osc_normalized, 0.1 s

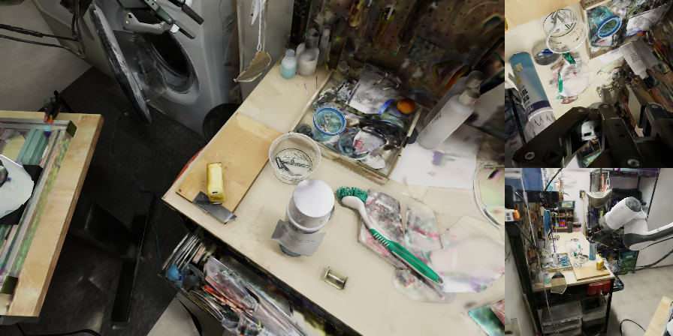R 565 138 321, 76 -12 -63, 48 76 44, 24. Camera 687 -285 651, -3 45 -89, 100 6 0

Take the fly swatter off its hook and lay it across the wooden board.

[0.012, 0.081, 0.066, -0.068, -0.051, 0.078, 0.46]
